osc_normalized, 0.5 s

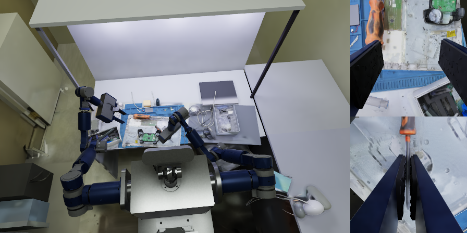R 393 0 22, 13 11 -98, 66 -75 0, 3. L 500 271 140, -6 -52 -85, -99 12 0, 54. Camera -172 -12 1258, 50 -3 -86, -9 -100 -1

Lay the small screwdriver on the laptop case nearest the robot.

[0.127, -0.048, 0.002, -0.007, 0.006, 0.576, 1.00, 0.000, 0.000, 0.000, 0.000, 0.000, 0.000, -0.26]
